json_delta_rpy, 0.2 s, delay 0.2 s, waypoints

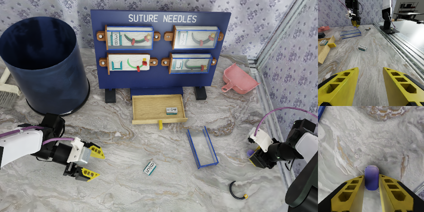R 292 -448 15, 24 23 -94, 71 -71 1, 25. L 240 96 71, -21 -92 -34, -98 22 1, 48. Camera -1 2 841, 51 -11 -85, -4 -99 11

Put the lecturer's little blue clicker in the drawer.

{"right": {"position": {"x": -4.7, "y": 6.7, "z": 34.5}, "rotation": {"roll": -0.3, "pitch": -0.3, "yaw": -0.2}, "grip": 0.08}, "left": {"rotation": {"roll": 0.5, "pitch": 0.7, "yaw": 0.0}, "grip": 0.51}}
